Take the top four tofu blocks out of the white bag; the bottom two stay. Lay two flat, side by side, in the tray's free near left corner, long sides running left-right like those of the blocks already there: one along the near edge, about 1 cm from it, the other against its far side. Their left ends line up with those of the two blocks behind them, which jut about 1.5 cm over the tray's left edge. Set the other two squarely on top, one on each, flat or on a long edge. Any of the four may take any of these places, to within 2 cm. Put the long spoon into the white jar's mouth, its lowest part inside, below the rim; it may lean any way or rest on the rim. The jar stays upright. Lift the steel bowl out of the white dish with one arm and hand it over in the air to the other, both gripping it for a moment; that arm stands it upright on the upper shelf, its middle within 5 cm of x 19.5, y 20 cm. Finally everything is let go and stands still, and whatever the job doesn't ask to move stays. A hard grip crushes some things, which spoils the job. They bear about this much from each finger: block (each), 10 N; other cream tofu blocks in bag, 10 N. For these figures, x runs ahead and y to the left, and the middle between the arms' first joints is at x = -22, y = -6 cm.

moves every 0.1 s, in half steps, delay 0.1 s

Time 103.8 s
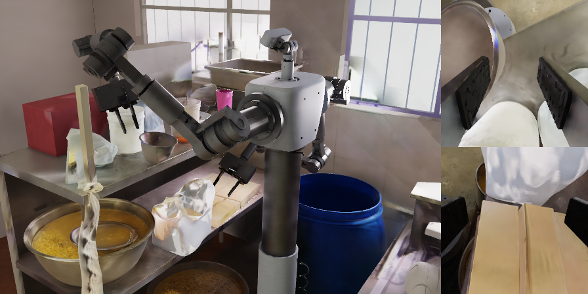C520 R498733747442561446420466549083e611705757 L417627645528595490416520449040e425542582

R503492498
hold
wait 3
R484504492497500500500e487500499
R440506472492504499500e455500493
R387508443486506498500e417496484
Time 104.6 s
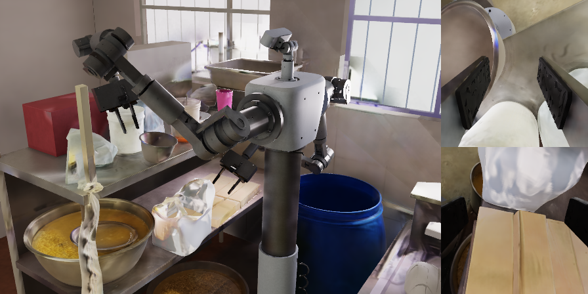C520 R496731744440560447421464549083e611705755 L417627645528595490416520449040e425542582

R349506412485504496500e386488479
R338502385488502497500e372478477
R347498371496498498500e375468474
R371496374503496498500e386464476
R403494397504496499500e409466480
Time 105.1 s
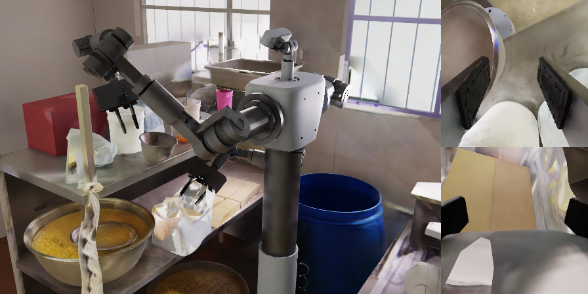C520 R458734717440557444421471554083e583701750 L417627645528595490416520449040e425542582

R444494437504496499500e445476488
R480496475e478490496
R496498495
hold
hold
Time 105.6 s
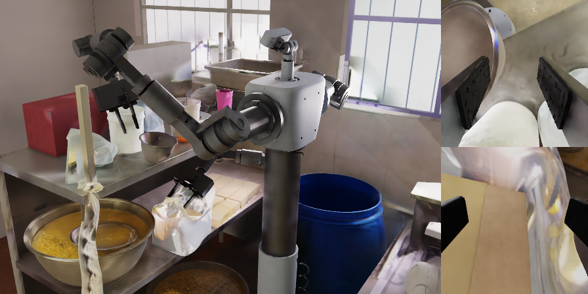C520 R447732706442559443420471552083e572696747 L417627645528595490416520449040e425542582

hold
R491506504507500507511
R484512509514502512511
R490508507509502509500
R492510503507502507500
R487512507511502509500
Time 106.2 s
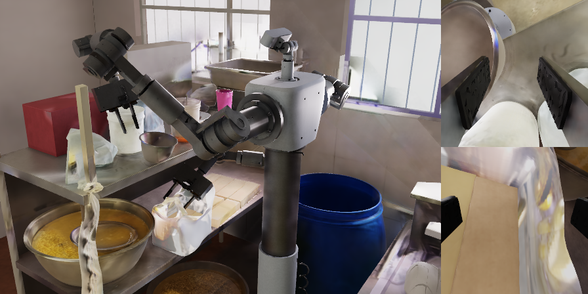C520 R445734708437559449423462551094e572697746 L417627645528595490416520449040e425542582

R489510505511502509500
R494510502508502504500
R499514498506502498500
R498514501
R498512501504502499500
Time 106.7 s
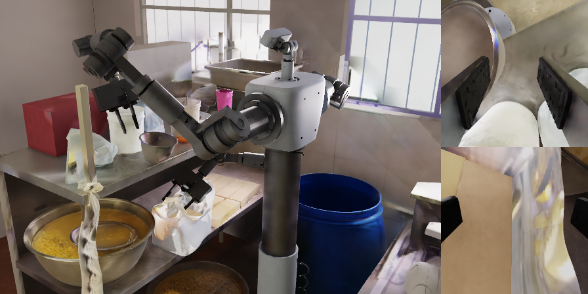C520 R443737709434560455425455549094e574697745 L417627645528595490416520449040e425542582

R498510501
R499510498504502499500
R499508498
R502508499
R500506500502502499500
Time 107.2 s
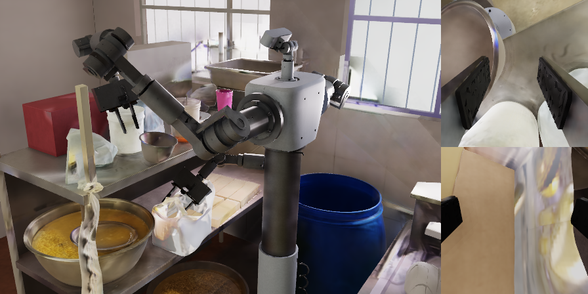C520 R443740709434562458426454548094e574698743 L417627645528595490416520449040e425542582

R498506501
R500506500503500500500e499498508
R500504500e500498510
R500504500
R500504500
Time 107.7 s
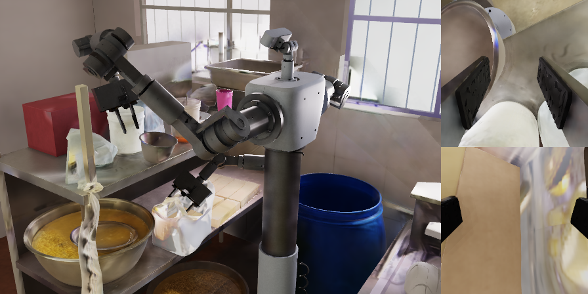C520 R443742708434563459426453548094e574698743 L417627645528595490416520449040e425542582

R500504500
R500506500
R500506500
R500504500
R500504500
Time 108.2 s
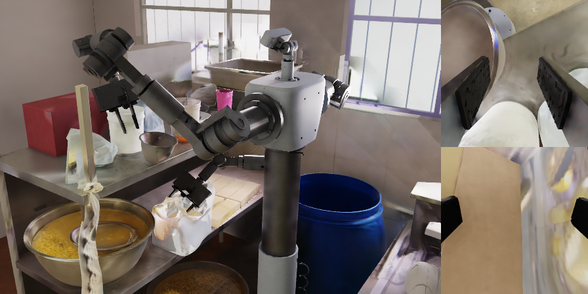C520 R443743708434563459426454548094e574698743 L417627645528595490416520449040e425542582

R500504500
R500504500
R500506500
R500504500
hold
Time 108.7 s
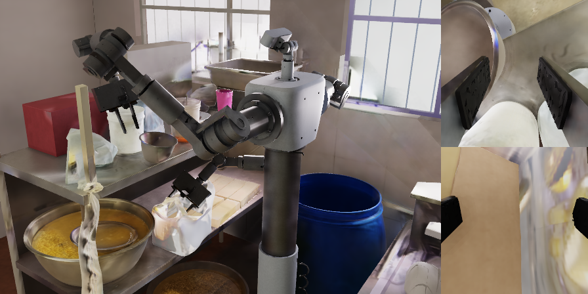C520 R442743708434562459426454549094e574698744 L417627645528595490416520449040e425542582

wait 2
R504504499502500499500
R508504497
R503502498
R505504496
R508504497
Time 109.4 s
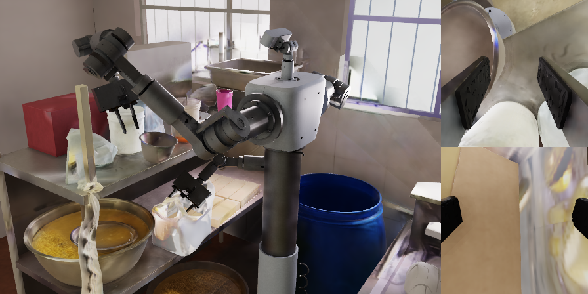C520 R442743708433563460427453549094e574698743 L417627645528595490416520449040e425542582

R508502497
R506502495
R505504496
R505502496
R505502496
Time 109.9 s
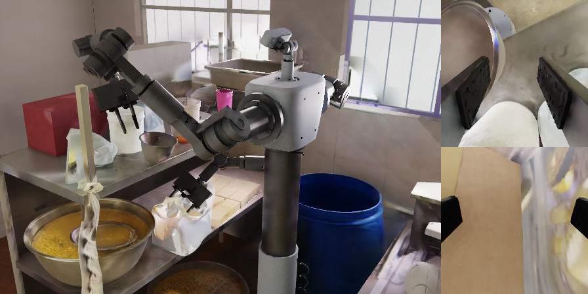C520 R443743708433562460427452549094e576698743 L417627645528595490416520449040e425542582

R506504495
R506502495
R508502497
R505502496
R505502496
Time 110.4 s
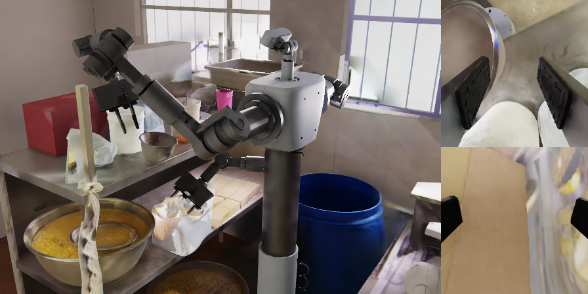C520 R445744707433563460427453549094e577699743 L417627645528595490416520449040e425542582

R505502496
R506502498e503500510
R506502498e503500510
R505502496
R503502498
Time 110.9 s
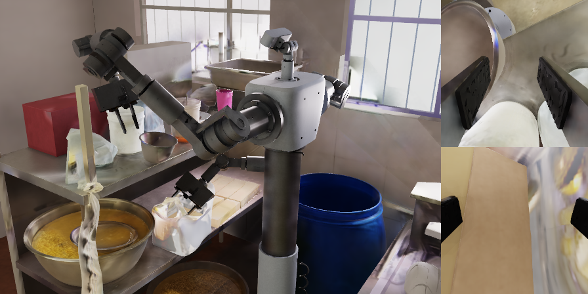C520 R446744707433562460427453549094e578699743 L417627645528595490416520449040e425542582

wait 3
R500492500507504503500
R499482498513506508500
R499484496521506515500
R502490496524506520500
R502498496514504512500
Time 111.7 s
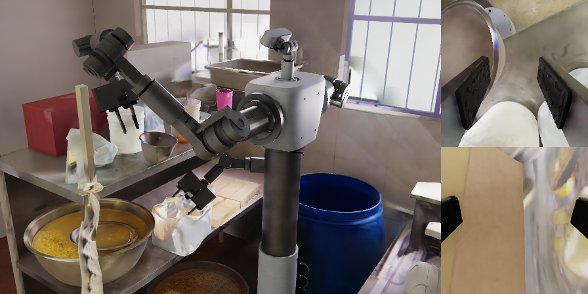C520 R446742707427562471432441544094e581701740 L417627645528595490416520449040e425542582

R502504499
R500504500
R498504501
hold
R498500501
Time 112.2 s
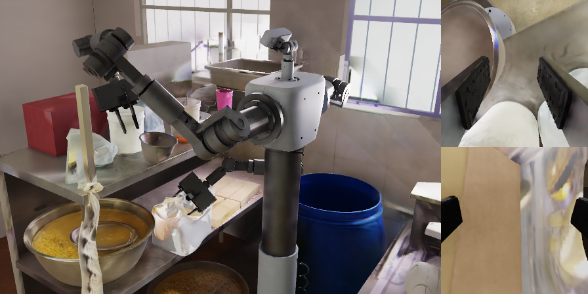C520 R446742706424560474435437543094e584702737 L417627645528595490416520449040e425542582

R497500502
R497502502
R497500502
R497500502e494498512
R497500502
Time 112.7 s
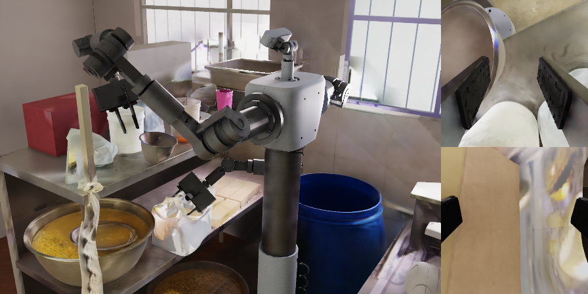C520 R445742706424560473435437543094e584702738 L417627645528595490416520449040e425542582

R497500502
R497502502
R497502502
hold
hold
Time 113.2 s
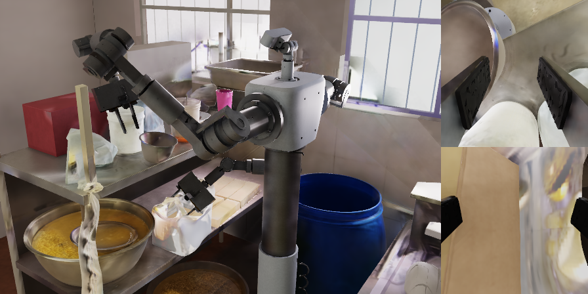C520 R445742706424560473435438544094e583701739 L417627645528595490416520449040e425542582

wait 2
R502500499
R504498499499498498500
R504500499498498497500
R503504498496498495500
R505504496495498496500
R503502498495500496500
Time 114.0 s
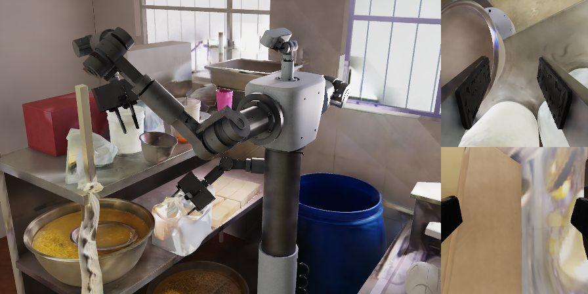C520 R445742707426561471433439543094e582701740 L417627645528595490416520449040e425542582

hold
R503502498
R505502496498500497500
R505502496495500496500
R503502498
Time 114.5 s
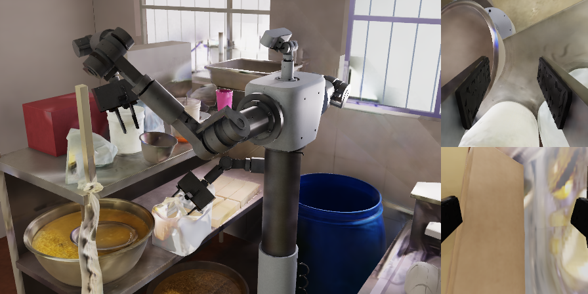C520 R446743706428562469432442544094e581701741 L417627645528595490416520449040e425542582

R503502498496498498500
R505502496495498496500
R504502499
hold
hold
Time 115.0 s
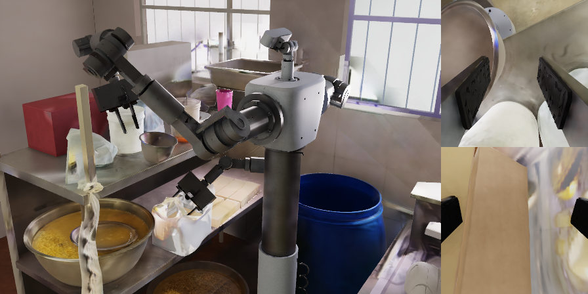C520 R446743706429562467431444545094e581700742 L417627645528595490416520449040e425542582

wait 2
R499496498
R497490500502502499500
R492492503
R491496504
R490496507
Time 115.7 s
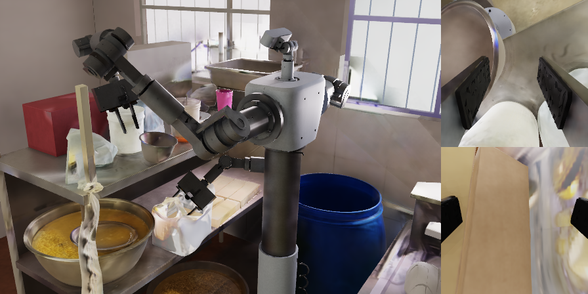C520 R447743706429563468430445545094e580700741 L417627645528595490416520449040e425542582

R491496504501500502500
R495502504
R498506501
R498504501
R498504501
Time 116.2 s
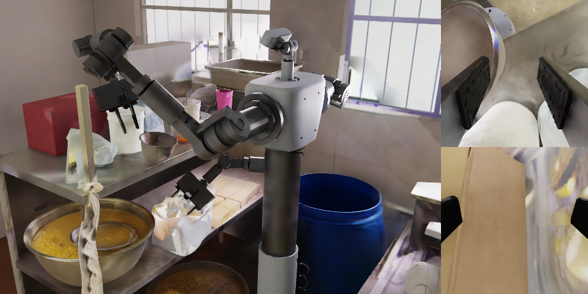C520 R445743707429563468431445546094e580700742 L417627645528595490416520449040e425542582

R499504498
R500504500
R500504500
hold
hold
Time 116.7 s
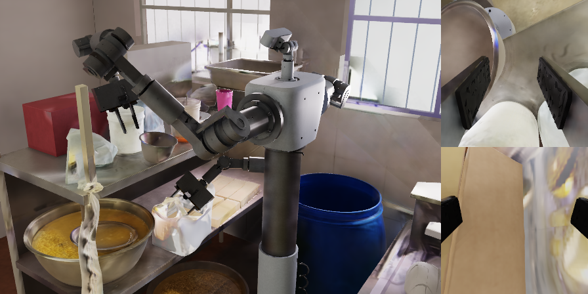C520 R444743707428562468431444546094e579700742 L417627645528595490416520449040e425542582

R502502499
R504502499497500500500
R506504498496500498500
R505504496498498497500
R503502498496498495500
R505504496495498496500
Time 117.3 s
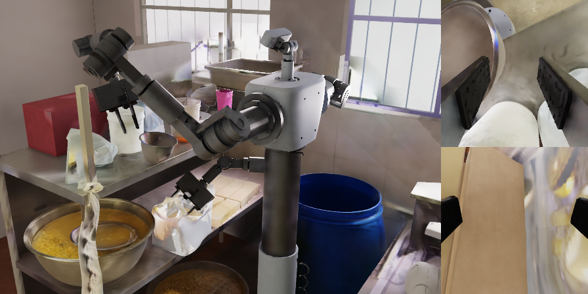C520 R445743707430563466430446547094e579700742 L417627645528595490416520449040e425542582

R505504496495498496500
R505504496495500496500
R505504496496500495500
R503502498
hold
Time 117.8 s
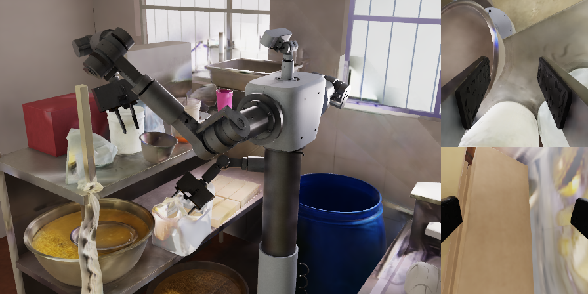C520 R445744706431563464428449548094e578699743 L417627645528595490416520449040e425542582

hold
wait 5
R497494502494498499500
R493486507489496498500
R496472505486494498500
R498458501486494498500
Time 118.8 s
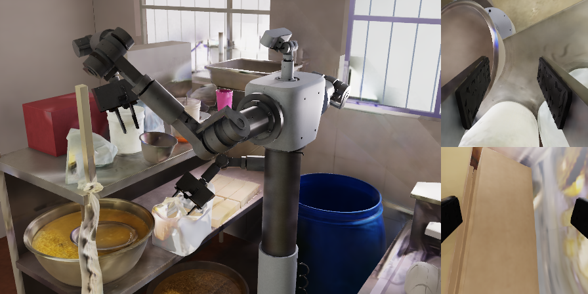C520 R446743706434563458425455549094e577699745 L417627645528595490416520449040e425542582

R519456489481494494500
R538458477475494493500
R535476480483496493500
R525496484491498491500
R522500486493500493500
